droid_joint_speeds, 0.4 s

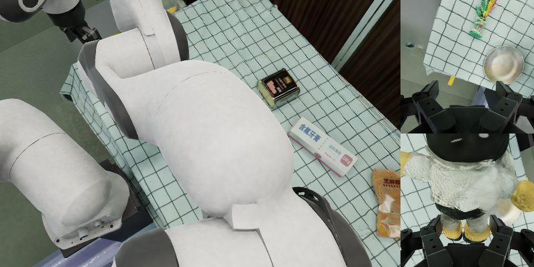R joints 43 38 30 -93 -22 125 147, 262 386 136, 0 0 -100, -93 37 0, 66. L joints 17 -42 49 -161 37 124 -32, 159 547 197, 0 -1 -100, 36 -93 1, 85. Camera 136 -14 832, 20 31 -93, 84 -54 0

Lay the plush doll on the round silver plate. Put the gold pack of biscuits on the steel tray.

[0.51, 0.65, -0.12, 0.99, -0.08, -0.31, 0.08, 0.69, 0.25, 0.14, 0.21, 0.39, -0.05, -0.13, 0.08, 0.00]
